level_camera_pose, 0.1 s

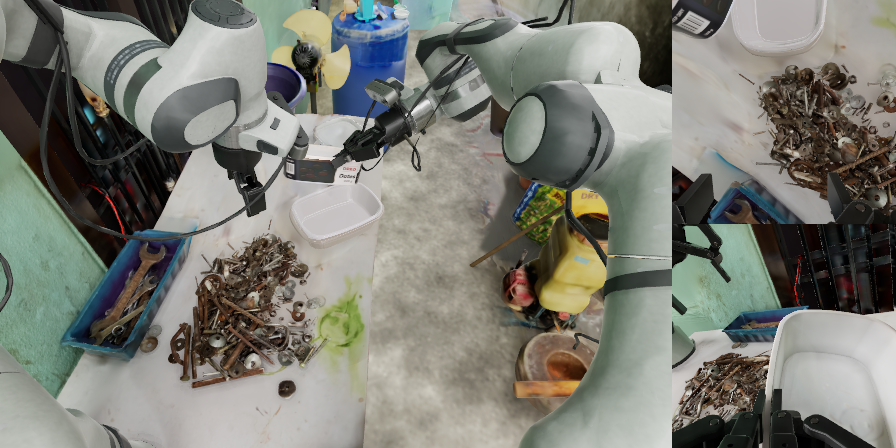R 11 542 685, -85 38 -36, -24 32 91, 7. L -161 498 526, -11 97 20, 47 23 -85, 86. Camera 739, 1 74 68, 100 -1 0
R503635421415538464476532591007 L460624382489597520547523415086

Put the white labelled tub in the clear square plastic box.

R507638417419544462468519593000
